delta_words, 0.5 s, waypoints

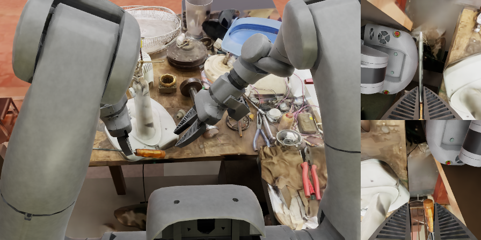R 7 712 542, -58 80 -12, 11 -7 -99, 42. L -138 710 492, 13 99 -3, -27 6 96, 5. Camera 868, 1 76 65, 100 -1 0

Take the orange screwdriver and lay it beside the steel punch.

R right 63 up 13 away 24 cw 18 tipright 5 open 6 L up 1 ccw 1 close 5
